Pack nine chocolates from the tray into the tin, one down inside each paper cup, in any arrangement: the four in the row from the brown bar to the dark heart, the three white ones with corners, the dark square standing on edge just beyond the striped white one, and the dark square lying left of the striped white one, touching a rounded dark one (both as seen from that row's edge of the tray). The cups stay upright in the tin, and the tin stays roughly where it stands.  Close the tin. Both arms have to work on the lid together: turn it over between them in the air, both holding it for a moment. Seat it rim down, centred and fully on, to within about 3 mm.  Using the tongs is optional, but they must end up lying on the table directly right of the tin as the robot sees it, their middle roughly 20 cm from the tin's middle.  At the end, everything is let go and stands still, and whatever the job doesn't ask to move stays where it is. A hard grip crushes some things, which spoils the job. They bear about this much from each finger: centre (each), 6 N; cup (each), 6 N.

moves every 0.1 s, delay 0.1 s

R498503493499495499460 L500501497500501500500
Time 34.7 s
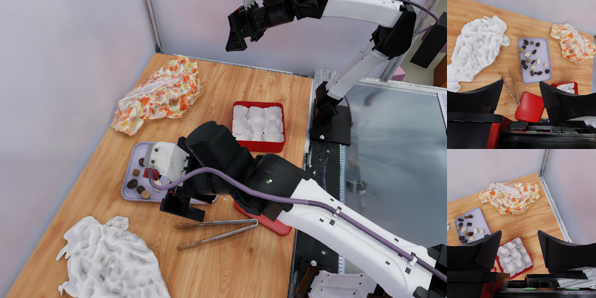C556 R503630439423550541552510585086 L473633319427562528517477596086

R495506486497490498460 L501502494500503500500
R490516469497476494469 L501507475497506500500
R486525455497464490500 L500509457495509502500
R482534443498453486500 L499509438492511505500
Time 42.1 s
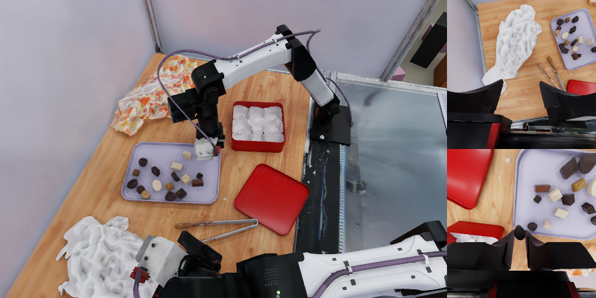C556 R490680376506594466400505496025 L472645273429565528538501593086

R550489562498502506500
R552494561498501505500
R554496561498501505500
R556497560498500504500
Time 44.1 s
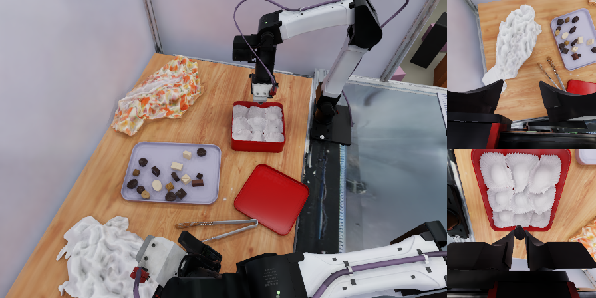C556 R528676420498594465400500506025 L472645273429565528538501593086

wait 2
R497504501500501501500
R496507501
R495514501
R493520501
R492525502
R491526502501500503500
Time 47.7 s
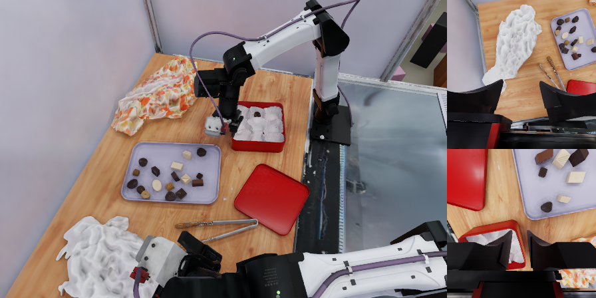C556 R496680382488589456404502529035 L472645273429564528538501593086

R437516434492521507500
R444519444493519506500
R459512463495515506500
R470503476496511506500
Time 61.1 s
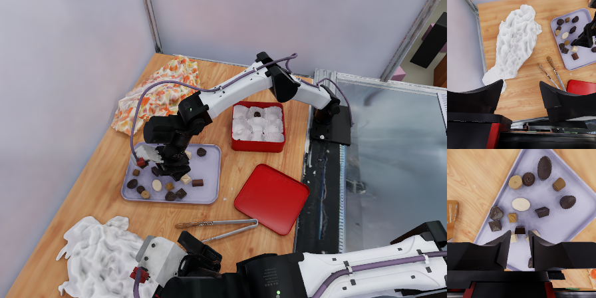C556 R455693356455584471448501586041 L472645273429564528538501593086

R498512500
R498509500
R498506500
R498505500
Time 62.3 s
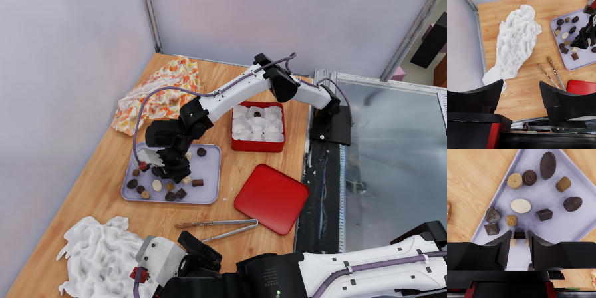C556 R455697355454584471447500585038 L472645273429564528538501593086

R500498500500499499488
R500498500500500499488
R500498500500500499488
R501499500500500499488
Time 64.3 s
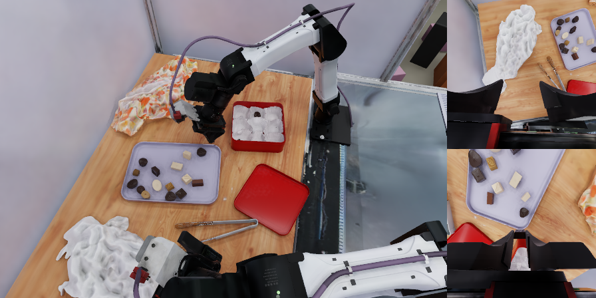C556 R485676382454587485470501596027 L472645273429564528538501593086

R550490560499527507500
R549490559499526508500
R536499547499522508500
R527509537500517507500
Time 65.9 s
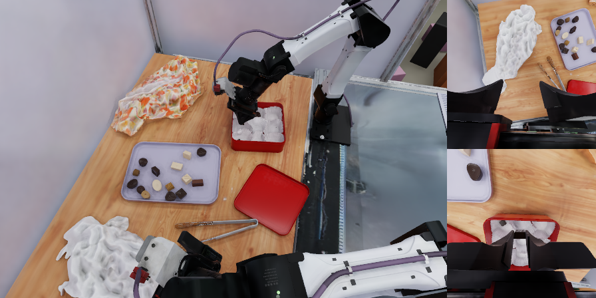C556 R509685406447585501503502600027 L472645273429564528538501593086

R497498502
R499498501
hold
hold
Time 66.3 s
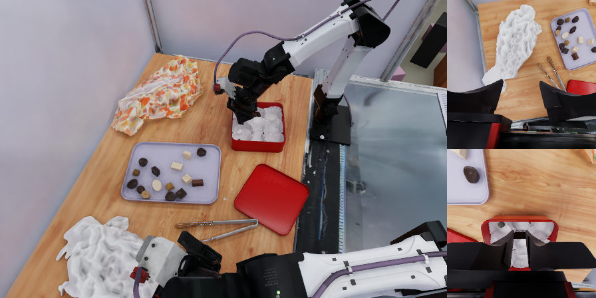C556 R508686407446584502506501600027 L472645273429564528538501593086

hold
hold
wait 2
R500503499
R499506499
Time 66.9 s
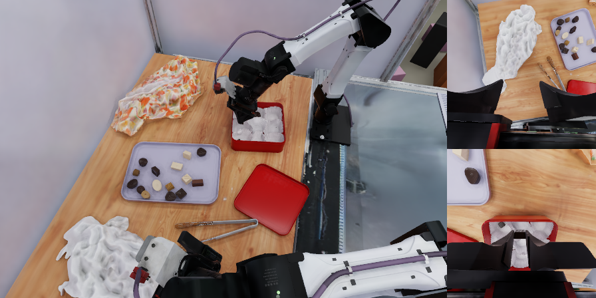C556 R508685407445584502506501600027 L472645273429564528538501593086

R498513499
R497517499500500501500
R497522499
R498524500500500499500
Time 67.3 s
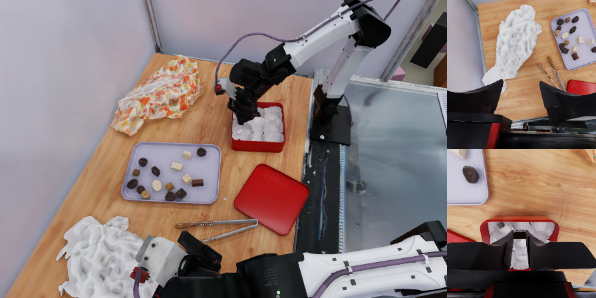C556 R508687407445583502506501600027 L472645273429564528538501593086

R497520499
R497515499
R497510499
R497507500
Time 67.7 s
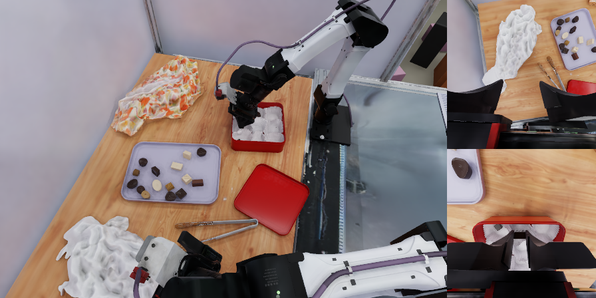C556 R509692407445584503506501600027 L472645273429564528538501593086

R498507500500499498514
R499507500500499497506
R502504500500499496505
R504501500500499496500
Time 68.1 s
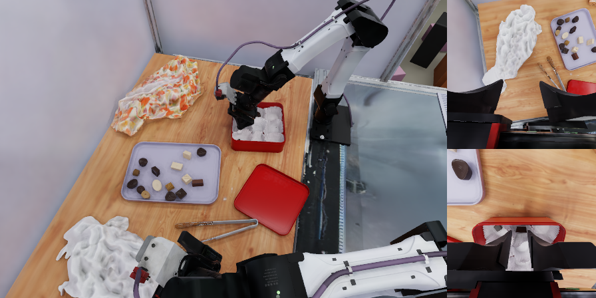C556 R508692407445583503506501600035 L472645273429564528538501593086

R504483500500499496500
R505467500500499496500
R499454498500500497500
R495446497
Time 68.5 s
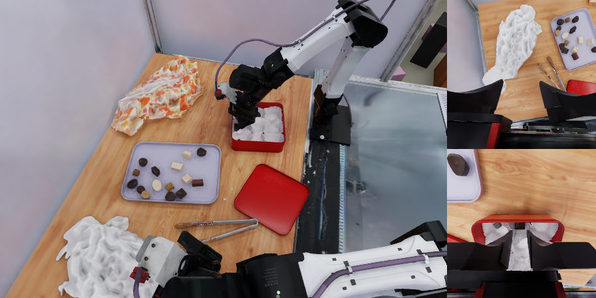C556 R509689407448585503506500600034 L472645273429564528538501593086

R484463486500504496500
R476481476500507491500
R462499463500510487511
R455511454499512483511
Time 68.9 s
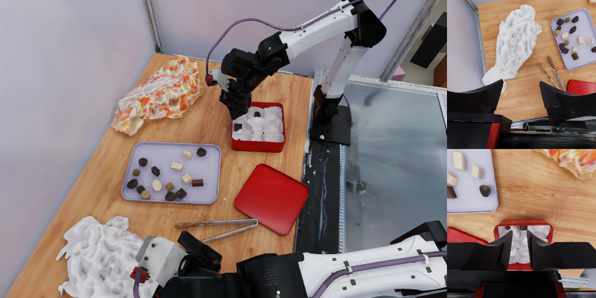C556 R500676403447584504510502599035 L472645273429564528538501593086

R451520452499515484508
R449525453498516485500
R459529461498515488500
R469530468498513489500
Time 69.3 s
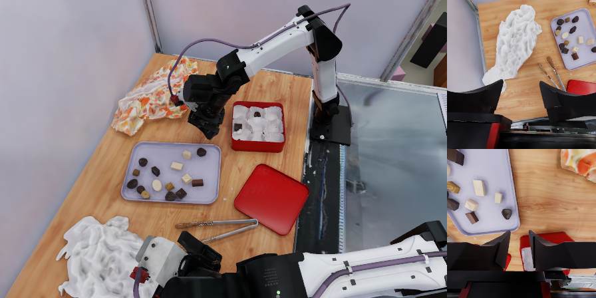C556 R480682387458590507521502598044 L472645273429564528538501593086

R488522481500509492500
R496512488500506494500
R504504494501503496500
R504500496501501497500
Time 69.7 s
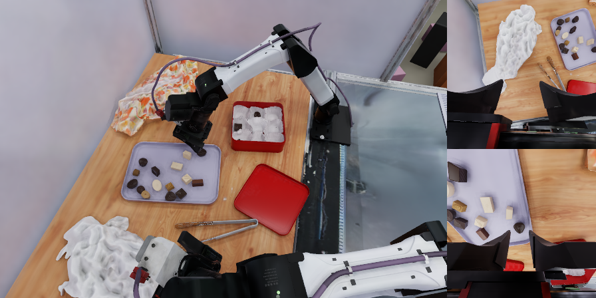C556 R473689382464593508530503595044 L472645273429564528538501593086

R504500496502500497500
R504501497502500497500
R504501497502500497500
R504502497502499497500
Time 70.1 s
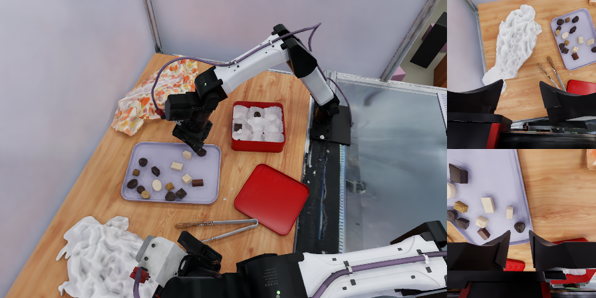C556 R473689381464593509531503595044 L472645273429564528538501593086

R504502497502499497500
R504502498
R503501499
hold
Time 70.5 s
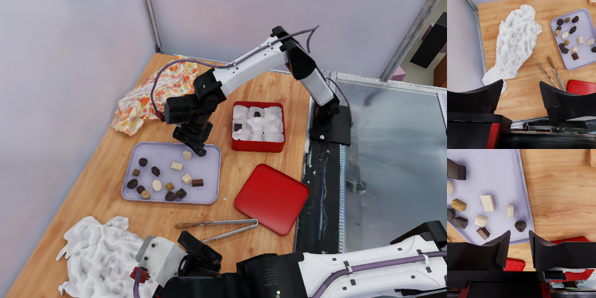C556 R474689380466594510530501595044 L472645273429564528538501593086

hold
hold
R498499500
R498499500
hold
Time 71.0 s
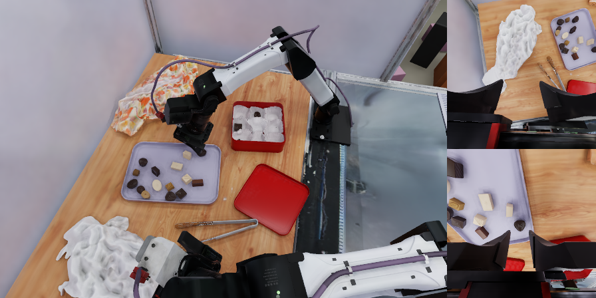C556 R475689381467594510530500595044 L472645273429564528538501593086

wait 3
R500503499499499501500
R500506499499498501500
R500510499
R501515499
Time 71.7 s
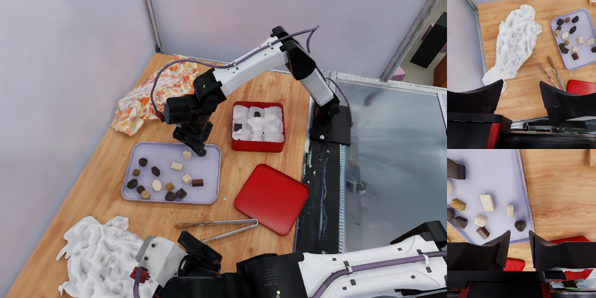C556 R474689380466594510530501595044 L472645273429564528538501593086

R502518499
R501519499
R501519499
R501520499
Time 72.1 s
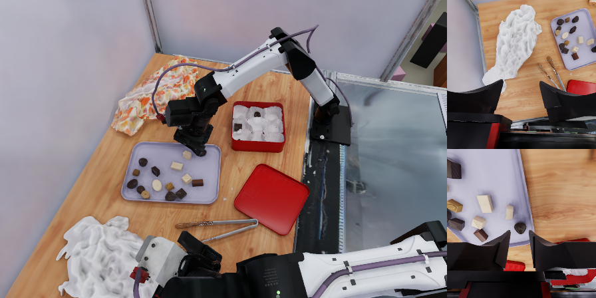C556 R474692380466593510530501595044 L472645273429564528538501593086

R502518499500497500500
R502515499
R502511499
R502509499
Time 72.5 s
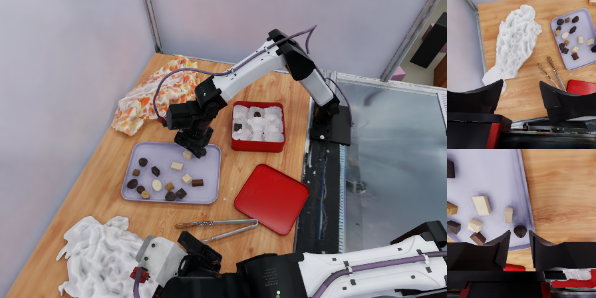C556 R474696380465593510530501595044 L472645273429564528538501593086

R503508500
R503507500
R504507500
R504507500
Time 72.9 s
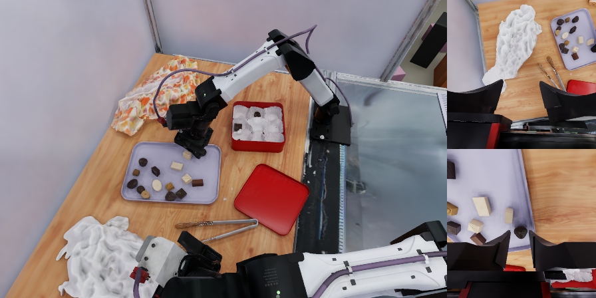C556 R474696380465593510530502595044 L472645273429564528538501593086

R503506500
R501503499
R500500498499499500494
R500499498499500500494
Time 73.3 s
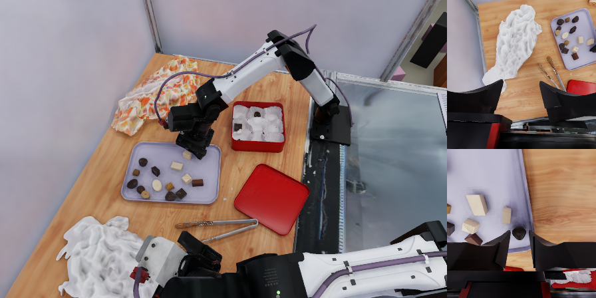C556 R475698381465593510528501596043 L472645273429564528538501593086

R501499498499500499488
R501499499499500499488
R501499499500500499488
R501499499500500499488
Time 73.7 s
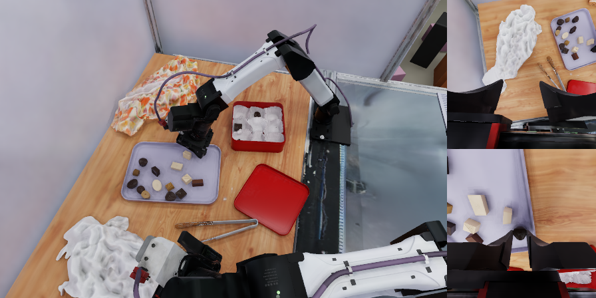C556 R475698380465593509528501596031 L472645273429564528538501593086

R501499499500500499494
R501499500500500499494
R503494500500500498494
R505489501501500497504
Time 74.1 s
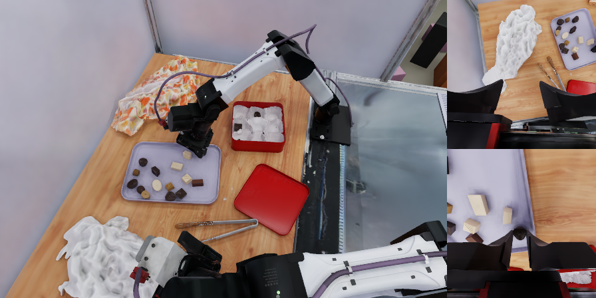C556 R475698380466593509528501596031 L472645273429564528538501593086

R506470502
R505453502
R505438502500500501500
R506429503500500504500
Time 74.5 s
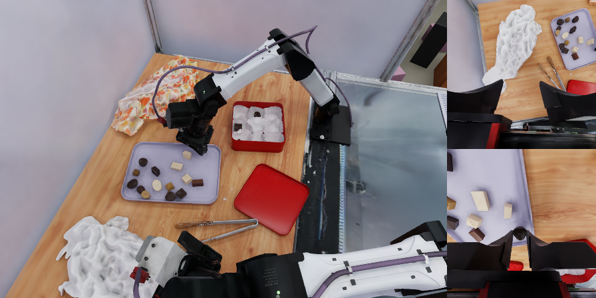C556 R476692380468594509528500596031 L472645273429564528538501593086

R524437510500498507500
R541445517500496510500
R563462526501494511500
R568474529501493512500
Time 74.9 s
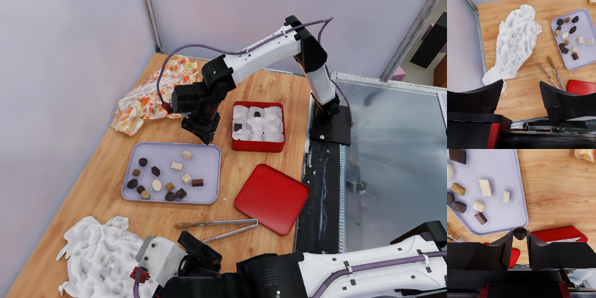C556 R485679383467594509526500597031 L472645273429564528538501593086

R566485529501492514500
R563489529502491514500
R563491529502491514500
R564491529502491514500
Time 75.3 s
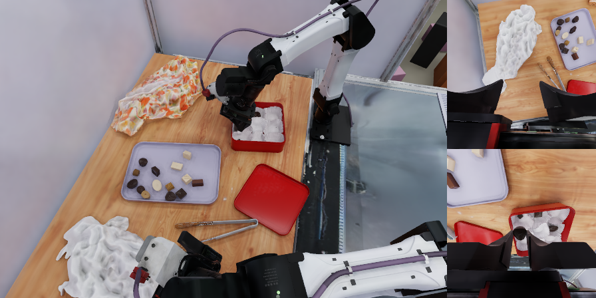C556 R511676393462592507518501598031 L472645273429564528538501593086

R561493528502492514500
R559495528502492513500
R543504522502494511500
R531514517502495508500
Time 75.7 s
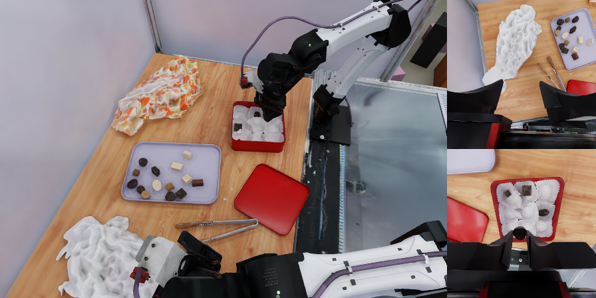C556 R532674401449586502510504599031 L472645273429564528538501593086

R516527511503498503500
R506535507503499501500
R498528504
R494519503501500504500
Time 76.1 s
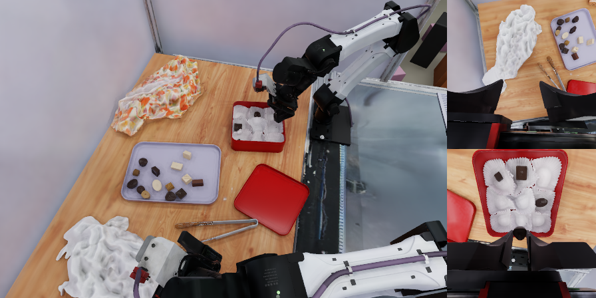C556 R540682405450586502506501600031 L472645273429564528538501593086

R491507502500501505500
R490501501500501505500
R491500501500501505500
R493501501500501504500
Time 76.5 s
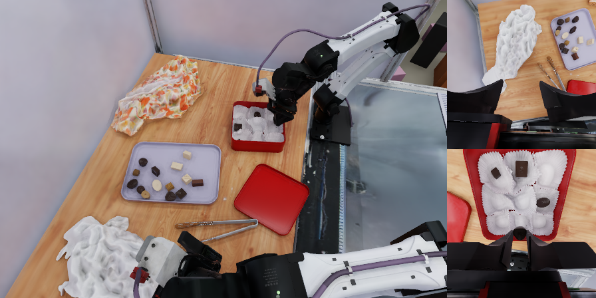C556 R540685405449586502505501600031 L472645273429564528538501593086

R493501502501501504500
R494501502501501503500
R495501503501501503500
R496500503
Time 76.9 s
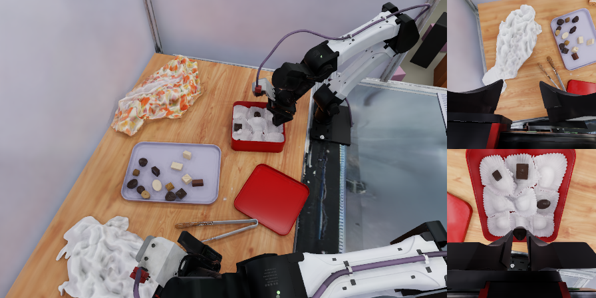C556 R539685405448585501505502600031 L472645273429564528538501593086

R498500503
R499499502
hold
hold
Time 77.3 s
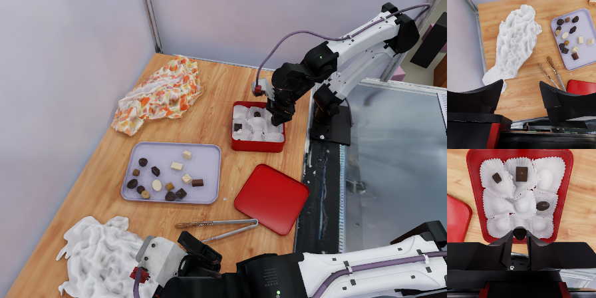C556 R539686405446584502505501600031 L472645273429564528538501593086

hold
R499502500
R498504499
R497509499499500501500
R496513499
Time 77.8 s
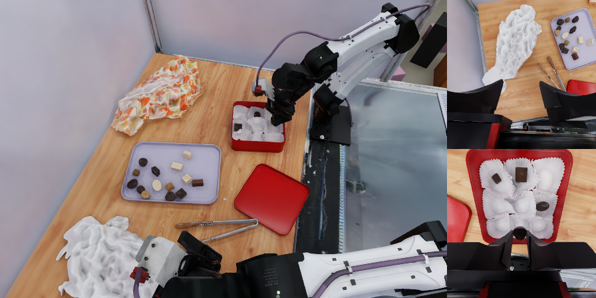C556 R538686405446584502505501600031 L472645273429564528538501593086

R497516500
R497515499
R497510499499500500500
R498507498
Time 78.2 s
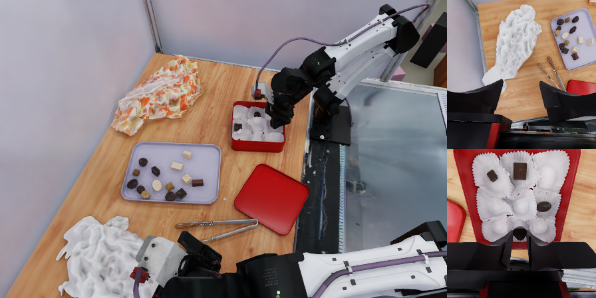C556 R538691406446584503506501600031 L472645273429564528538501593086

R498503498
R499502498
R499502498
R500502498
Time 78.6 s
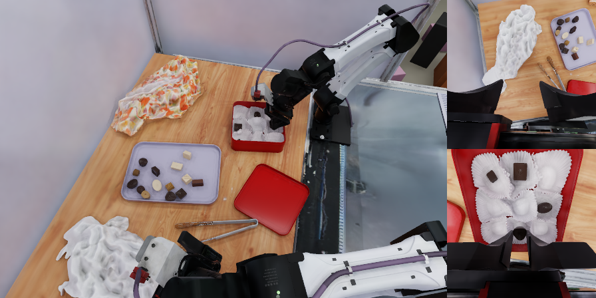C556 R538691405445584502506501600031 L472645273429564528538501593086

R501502499500500498514
R502503499500500498507
R503498500500500497505
R505493500500500497500
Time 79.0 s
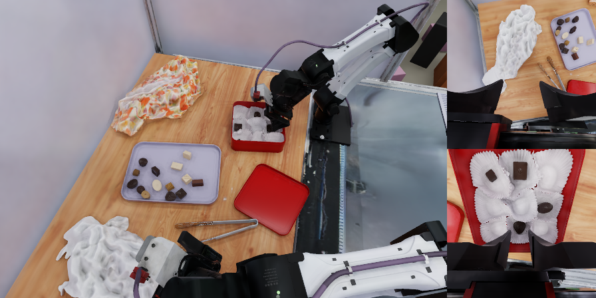C556 R538692405446584503506500600040 L472645273429564528538501593086

R505477500
R504460500
R493450496499501500500
R486451494498502501500
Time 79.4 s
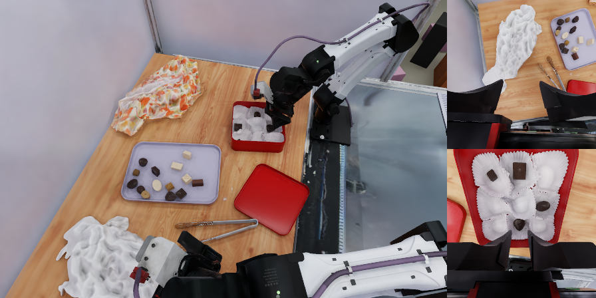C556 R538687405447585503506500600038 L472645273429564528538501593086

R469471488499505497500
R453488482499509494500
R436497476499512492500
R425499472498515493500
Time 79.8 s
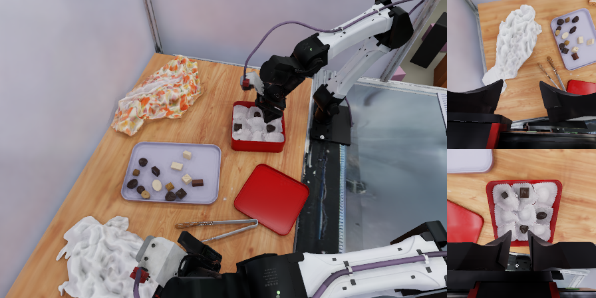C556 R527679402450587505509500600038 L472645273429564528538501593086

R419492470497516497500
R416487469497517499500
R419490470497517497500
R426495472498517494500
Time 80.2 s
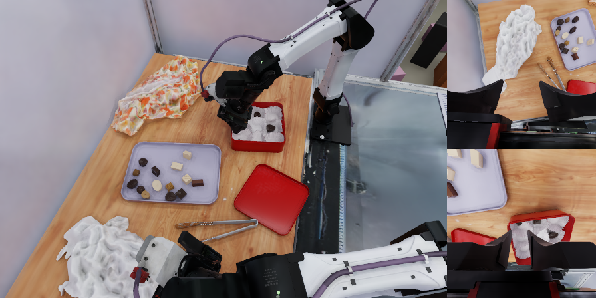C556 R501680392457590510522500598038 L472645273429564528538501593086

R431506473498517492500
R435514475498517491500
R446522479499515491500
R457526483499514492500
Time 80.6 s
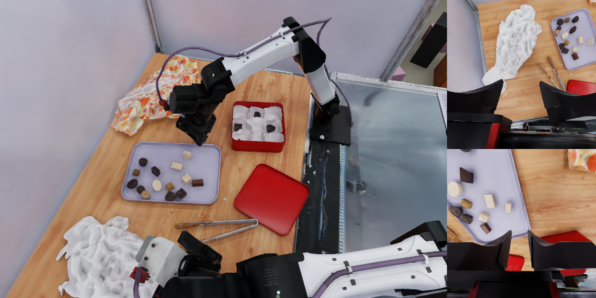C556 R473683381461591512535503594038 L472645273429564528538501593086

R480518490499510493500
R494508496500508495500
R506498500500505496500
R506492500500504498500
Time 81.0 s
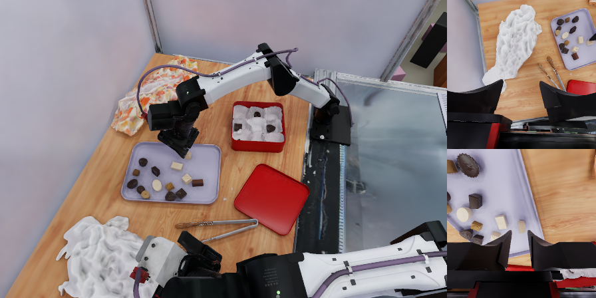C556 R462691377466593513542502591038 L472645273429564528538501593086

R505493500500503498500
R505493500500503498500
R505493500
R505495500
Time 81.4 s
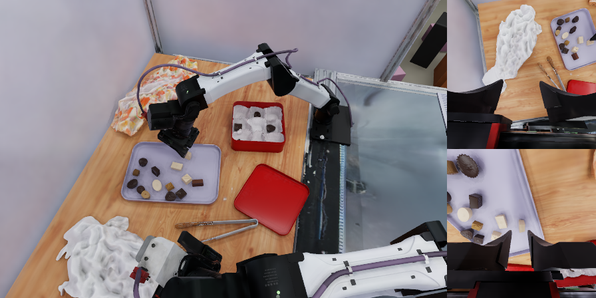C556 R462690377466593514543502590038 L472645273429564528538501593086

R505497500
R504499501
R502500501
hold
